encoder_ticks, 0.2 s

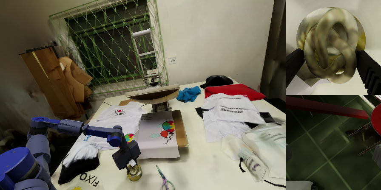R joints -94 78 99 -104 20 47 -8, 488 -414 -102, 60 1 -80, 0 -100 -1, 82. L joints -14 5 30 -120 -72 62 56, 357 596 71, 1 -1 -100, -99 10 -1, 53. Base. Head 48 31. Camera 149 40 775, 54 73 -42, 71 -66 -22
977,2938,3178,867,2276,2587,1956,82,1886,2107,2388,685,1228,2749,2689,53,0,0,2048,2594,2400

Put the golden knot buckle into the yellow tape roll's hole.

977,2938,3178,867,2276,2587,1956,82,1897,2115,2398,695,1238,2729,2685,19,0,0,2048,2594,2400
